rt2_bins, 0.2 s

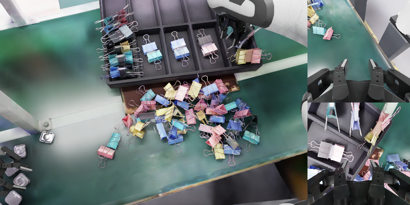R 608 -301 174, -16 1 -99, -89 -43 14, 41. L 342 418 153, -29 -57 -77, -90 42 3, 40. Camera 158 89 936, 36 -10 -93, -27 -96 0

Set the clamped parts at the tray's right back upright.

0 126 107 128 122 138 101 134 128 128 128 128 128 128 136
